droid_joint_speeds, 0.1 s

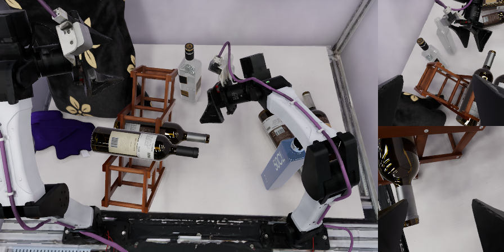R joints 21 102 83 -33 -49 -11, 338 -38 181, 8 85 -51, 80 -37 -48, 84. L joints 3 89 128 -73 64 50, 304 181 469, 40 -88 -24, -89 -32 -31, 84. Camera -120 -7 981, 45 3 -89, 2 -100 -2

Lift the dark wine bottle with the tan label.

[-0.25, -0.18, -0.14, -0.11, 0.11, -0.14, 0.00, 0.00, 0.00, 0.00, 0.00, 0.00, 0.00, 0.00]
